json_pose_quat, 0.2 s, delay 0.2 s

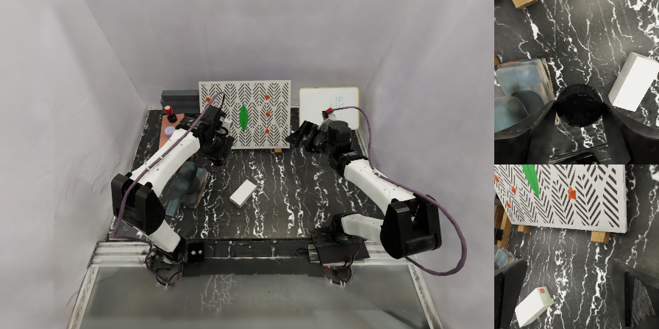R 348 -200 178, 84 38 -38, 10 -81 -58, 90. L 305 118 167, 35 -18 -92, -45 -89 0, 50. Camera -150 46 852, 52 -4 -86, -11 -99 -2
{"right": {"position": [0.348, -0.200, 0.178], "rotation": [0.289, -0.825, 0.104, -0.475], "gripper": 0.090}, "left": {"position": [0.305, 0.118, 0.167], "rotation": [0.048, 0.954, -0.224, 0.195], "gripper": 0.050}}

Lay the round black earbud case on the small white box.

{"left": {"position": [0.272, 0.067, 0.173], "rotation": [0.059, 0.938, -0.273, 0.206], "gripper": 0.008}}
